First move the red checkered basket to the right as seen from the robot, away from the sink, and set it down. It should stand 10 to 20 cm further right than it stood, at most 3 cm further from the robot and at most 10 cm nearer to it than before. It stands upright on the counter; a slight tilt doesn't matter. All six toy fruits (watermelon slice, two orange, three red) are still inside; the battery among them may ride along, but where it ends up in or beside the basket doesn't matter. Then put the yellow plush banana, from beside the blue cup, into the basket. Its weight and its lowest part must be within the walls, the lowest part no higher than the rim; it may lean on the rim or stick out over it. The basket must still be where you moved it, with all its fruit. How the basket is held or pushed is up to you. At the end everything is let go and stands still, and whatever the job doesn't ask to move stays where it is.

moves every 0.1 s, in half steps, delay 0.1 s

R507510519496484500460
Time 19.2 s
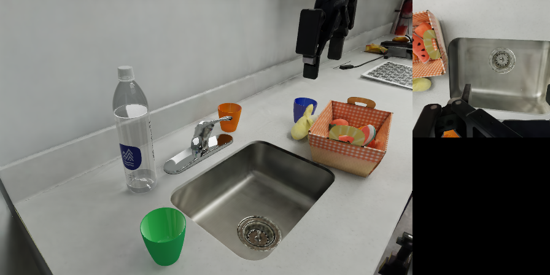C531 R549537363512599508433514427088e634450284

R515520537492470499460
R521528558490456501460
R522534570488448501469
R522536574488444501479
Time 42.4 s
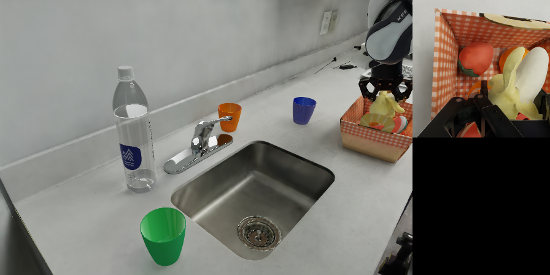C531 R640591445535593511578477442052e618466339

R509520513
R509520513
R509520513
R509518513
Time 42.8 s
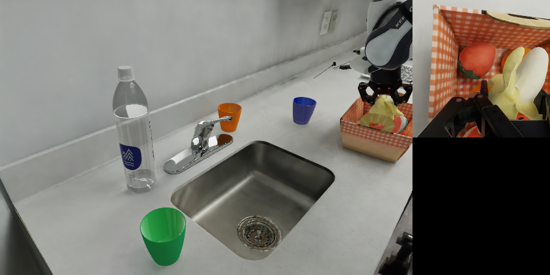C531 R641593445535593511579477442052e618467340

R507512513
R505506512
R505502512
R505500512
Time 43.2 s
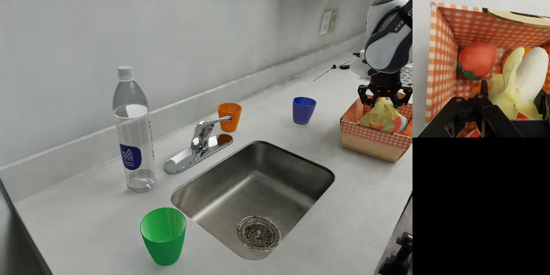C531 R641595446535593512579478443052e618468341

R505502510
R504502506
hold
hold
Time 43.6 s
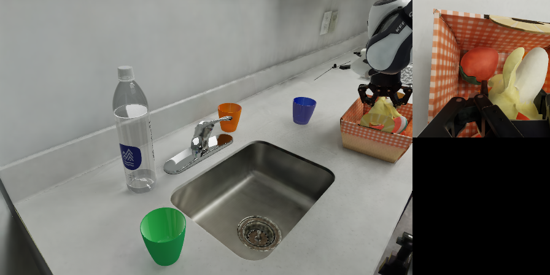C531 R642595447535593514579479443052e618468341

hold
hold
R500500498500502500522
R500500498500502500522
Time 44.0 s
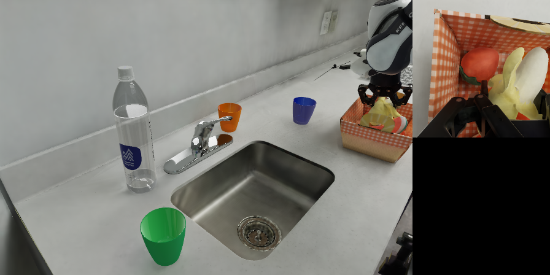C531 R642595447535593514579479443052e618468341

R500500498500502500522
R500500498500502500514
hold
hold
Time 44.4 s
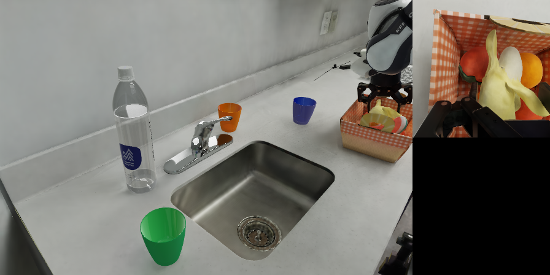C531 R642595447535593514579479443074e618468341

hold
hold
hold
hold
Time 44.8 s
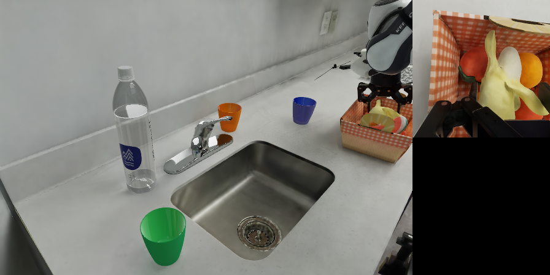C531 R642595447535593514579479442074e618468341

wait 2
R492480495
R485460493
R473430488
R463402481
R456386474498500498514
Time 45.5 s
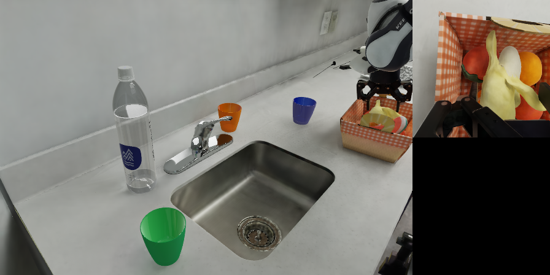C531 R639590447535593514579479442074e618466338

R452378468498500498514
R455390464498500500511
R457402460
R473434466
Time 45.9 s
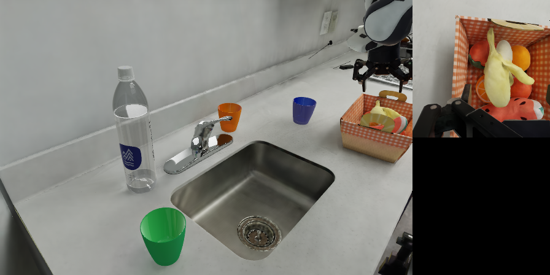C531 R632574445535593515579479442088e619461331

R484462471
R494482477
R497492482
R497494486
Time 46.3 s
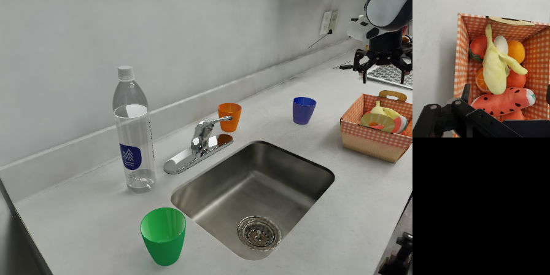C531 R631570442535593514579479442088e620458327

R497494492
R498494496
R500496500
hold
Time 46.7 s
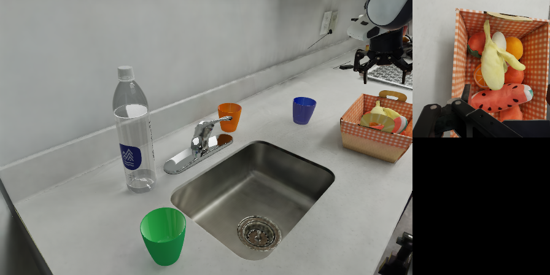C531 R630569441535593514579479442088e621458326

hold
hold
hold
hold
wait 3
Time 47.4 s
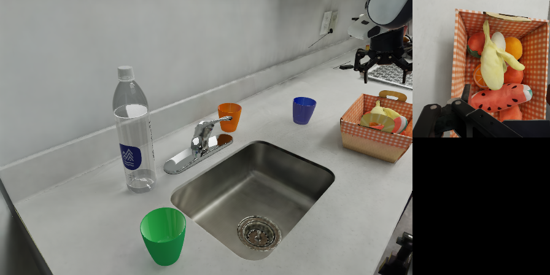C531 R630569441535593514579479442088e621458325

hold
hold
hold
hold
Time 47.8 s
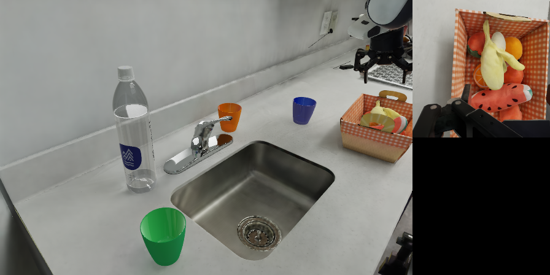C531 R630569441535593514579479442088e621458325

hold
hold
